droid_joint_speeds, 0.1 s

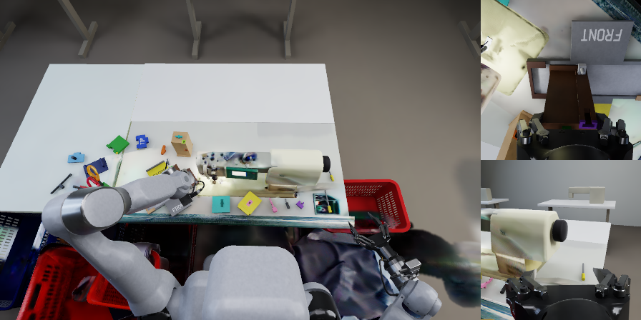R joints -107 68 100 117 37 -24 -66, 294 -447 188, 89 36 -29, 37 -93 -1, 88. L joints 94 70 -39 -120 -15 14 30, 480 301 110, 43 28 -86, -58 81 -3, 72. Camera 59 -20 1171, 43 3 -90, 2 -100 -2

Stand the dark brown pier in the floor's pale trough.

[0.00, 0.00, 0.00, 0.00, 0.00, 0.00, 0.00, 0.00, -0.02, 0.00, 0.00, 0.01, 0.00, -0.01, 0.01, 0.58]
